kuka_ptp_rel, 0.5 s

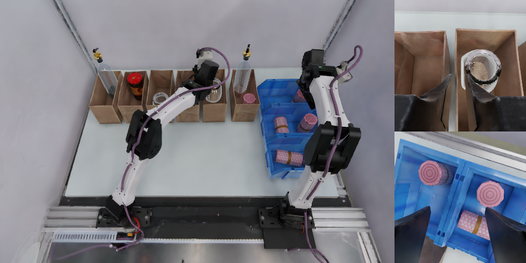R joints -8 106 102 -57 32 59, 428 -426 207, 34 -58 -74, -93 -32 -18, 78. L joints -36 135 121 -18 -32 -20, 560 0 166, 89 0 -45, 1 -100 3, 19. Camera -170 7 951, 51 2 -86, 1 -100 -2

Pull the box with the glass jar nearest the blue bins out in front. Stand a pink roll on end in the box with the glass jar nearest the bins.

R: PTP_REL {A1 -2.53, A2 1.67, A3 1.23, A4 1.16, A5 0.08, A6 0.46}
R: GRIP(79.4)
L: GRIP(18.2)
